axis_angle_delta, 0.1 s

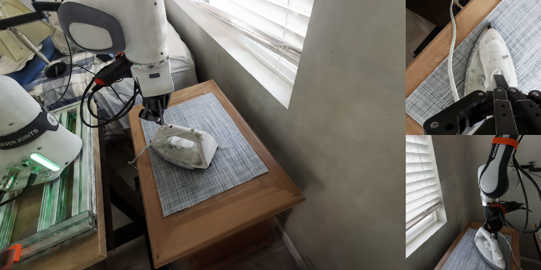R 301 -43 155, -14 15 -98, 73 68 0, 0. Camera 309 -493 542, 16 64 -75, 91 -39 -14

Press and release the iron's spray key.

position: 0.2 0.7 -0.7; rotation: 0.00 -0.20 0.98 0.3; gripper: 0.0
